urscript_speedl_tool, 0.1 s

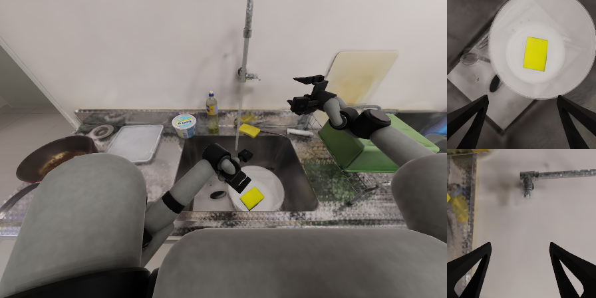R 257 246 537, -54 9 84, 0 -99 10, 77. L 52 540 345, 29 92 28, 69 -1 -72, 88. Base. Camera 533, 0 72 70, 100 0 0

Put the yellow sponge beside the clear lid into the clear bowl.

halt
